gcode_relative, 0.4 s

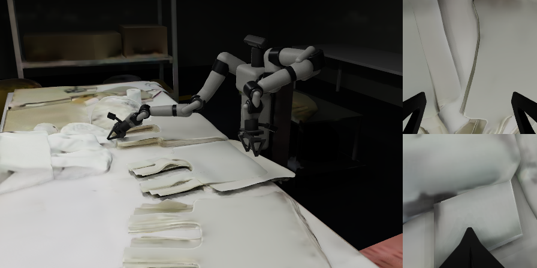R 673 -356 42, 79 -16 -59, -20 -98 -1, 0. L 203 392 186, 2 17 -99, 7 98 17, 89. Camera 937 1751 820, -33 -88 -34, -94 35 0

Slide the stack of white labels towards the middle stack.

T1 G91 G1 X-0.8 Y0.5 Z0.6 A0.0 B0.5 C0.1 S0.0
T2 G91 G1 X0.0 Y0.0 Z0.0 A0.0 B0.0 C0.0 S90.0
